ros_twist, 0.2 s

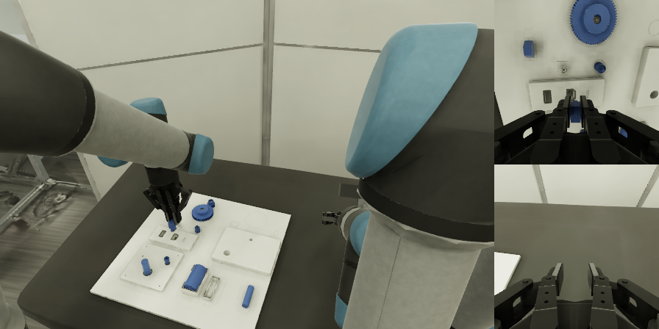R 475 -144 123, 77 0 -63, 0 -100 0, 30. L 452 284 75, -19 -15 -97, -12 -98 18, 11. Camera -123 -12 700, 79 14 -60, 18 -98 0

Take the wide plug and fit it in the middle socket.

right_twist: {linear: {x: 0.003, y: 0.000, z: 0.001}, angular: {x: 0.02, y: 0.54, z: -0.07}}
right_gripper: {position: 0.030}
left_twist: {linear: {x: 0.001, y: 0.003, z: -0.021}, angular: {x: 0.00, y: 0.00, z: 0.00}}
left_gripper: {position: 0.000}
